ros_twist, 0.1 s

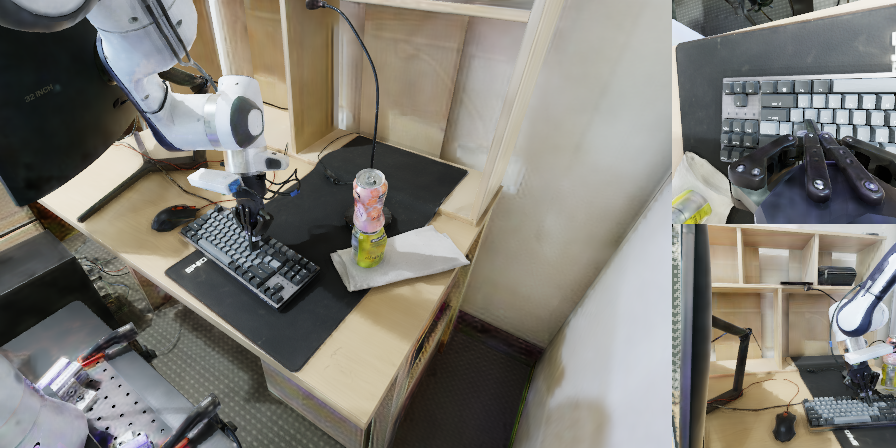R 472 38 59, -29 -22 -93, 9 96 -26, 1. Camera 96 -457 623, 62 44 -65, 58 -81 0

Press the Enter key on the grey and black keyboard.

twist: {linear: {x: -0.015, y: -0.077, z: -0.009}, angular: {x: 0.00, y: 0.00, z: 0.00}}
gripper: {position: 0.000}
